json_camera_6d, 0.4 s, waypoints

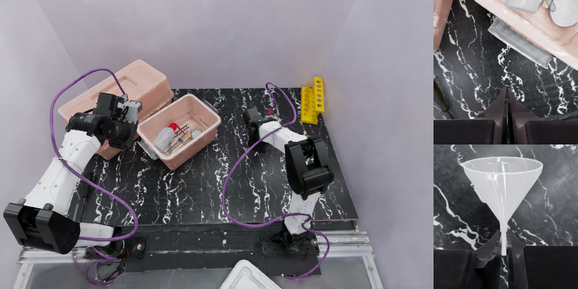R 182 19 1015, 31 14 94, 81 48 -34, 6. L -296 5 817, 8 7 99, 97 21 -9, 0. Camera 897, 2 -54 -84
{"right": {"position": [0.182, 0.019, 1.015], "rotation": [0.499, -0.866, -0.038, 0.808, 0.480, -0.340], "gripper": 0.006}, "left": {"position": [-0.296, 0.005, 0.817], "rotation": [0.219, -0.974, 0.051, 0.972, 0.213, -0.095], "gripper": 0.000}}

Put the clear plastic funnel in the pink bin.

{"right": {"position": [0.175, -0.029, 0.948], "rotation": [0.449, -0.893, -0.030, 0.847, 0.436, -0.305], "gripper": 0.000}, "left": {"position": [-0.305, 0.012, 0.826], "rotation": [0.130, -0.991, -0.031, 0.989, 0.132, -0.066], "gripper": 0.000}}
